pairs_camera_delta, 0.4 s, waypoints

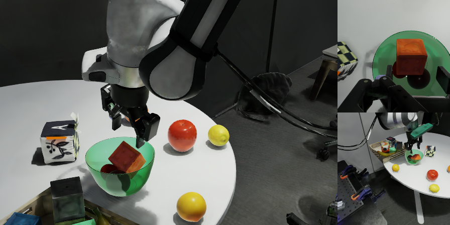R -86 48 896, -9 71 70, 75 51 -42, 68. Camera 576, 0 -89 -45

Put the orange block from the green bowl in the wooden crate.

position x=-8 y=+22 z=+31 rotation rx=-3.9 ry=-3.3 rz=+1.8 grip=-1
